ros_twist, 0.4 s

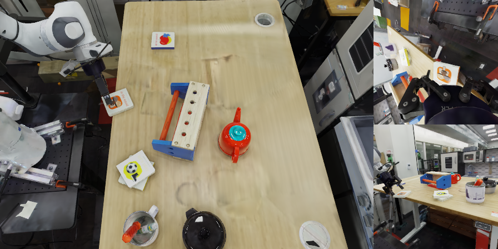R 331 136 25, 21 -56 -80, -29 75 -60, 89. Camera 588 -392 848, 3 45 -89, 100 -6 1

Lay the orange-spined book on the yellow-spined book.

twist: {linear: {x: 0.010, y: -0.030, z: -0.029}, angular: {x: 0.04, y: 0.01, z: 0.01}}
gripper: {position: 0.088}
